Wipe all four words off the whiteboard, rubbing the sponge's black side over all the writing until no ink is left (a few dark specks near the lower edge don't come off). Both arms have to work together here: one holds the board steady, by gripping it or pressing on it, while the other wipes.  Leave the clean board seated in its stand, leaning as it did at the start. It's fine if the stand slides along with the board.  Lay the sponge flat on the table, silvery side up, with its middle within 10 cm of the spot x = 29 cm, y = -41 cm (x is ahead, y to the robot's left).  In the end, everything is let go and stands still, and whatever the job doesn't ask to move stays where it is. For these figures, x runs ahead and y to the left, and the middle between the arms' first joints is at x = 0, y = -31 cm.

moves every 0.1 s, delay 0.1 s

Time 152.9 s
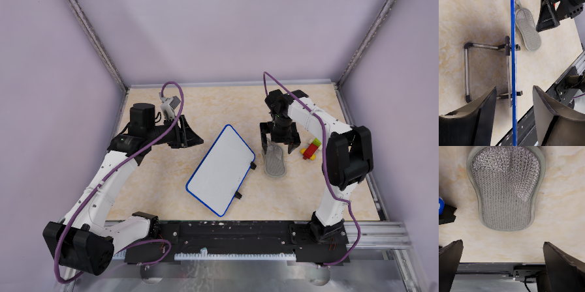C560 R551693352501600500600499500087 L477657347574549547567437460040

done
